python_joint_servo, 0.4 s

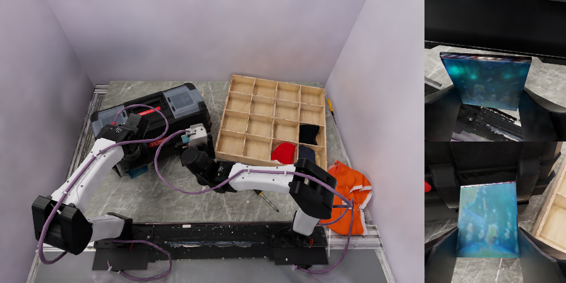R joints 67 98 62 8 47 21, 282 63 155, 91 26 -33, 29 -96 2, 65. L joints -18 72 62 -70 -15 -45, 208 260 138, 25 20 -95, 48 -87 -6, 64. Camera -178 11 956, 52 -2 -86, -1 -100 1
right.servo_j([1.169, 1.718, 1.080, 0.132, 0.822, 0.359])
right.gripper.move(0.065)
left.servo_j([-0.315, 1.259, 1.082, -1.215, -0.269, -0.785])
left.gripper.move(0.064)

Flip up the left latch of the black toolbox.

right.servo_j([1.170, 1.729, 1.080, 0.112, 0.805, 0.384])
right.gripper.move(0.045)
left.servo_j([-0.307, 1.249, 1.126, -1.278, -0.253, -0.807])
left.gripper.move(0.046)
